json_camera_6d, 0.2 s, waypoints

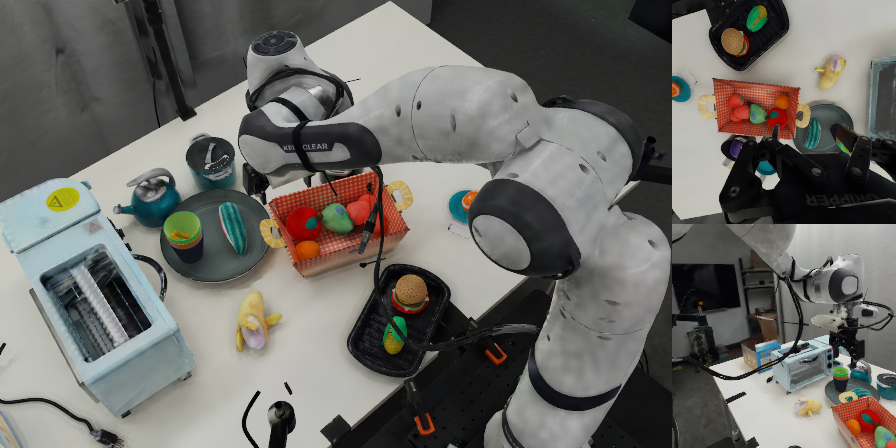R -94 -58 1191, -1 59 81, -88 37 -29, 87. Camera 1233, 0 -56 -83
{"arm": {"position": [-0.094, -0.058, 1.191], "rotation": [0.467, 0.717, -0.518, -0.884, 0.370, -0.285], "gripper": 0.087}}

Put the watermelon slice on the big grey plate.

{"arm": {"position": [-0.076, -0.052, 1.185], "rotation": [0.488, 0.716, -0.499, -0.873, 0.405, -0.273], "gripper": 0.087}}
